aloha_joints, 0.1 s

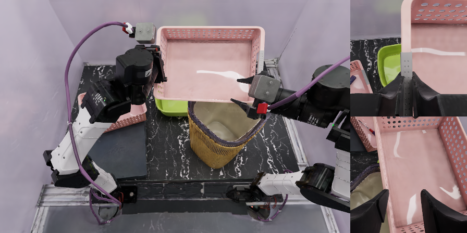R joints 49 71 133 -75 -9 -42, 146 -125 525, 51 83 -23, 72 -27 63, 46. L joints -55 87 128 -54 -42 -18, 283 78 495, 96 -22 -18, -19 -97 14, 10. Camera -181 25 951, 51 1 -86, -1 -100 -2
[-0.965, 1.526, 2.227, -0.949, -0.730, -0.307, 0.11, 0.854, 1.246, 2.329, -1.307, -0.164, -0.732, 0.50]

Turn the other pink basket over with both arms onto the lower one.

[-0.968, 1.510, 2.221, -0.964, -0.762, -0.288, 0.00, 0.964, 1.243, 2.249, -1.344, -0.205, -0.816, 0.49]
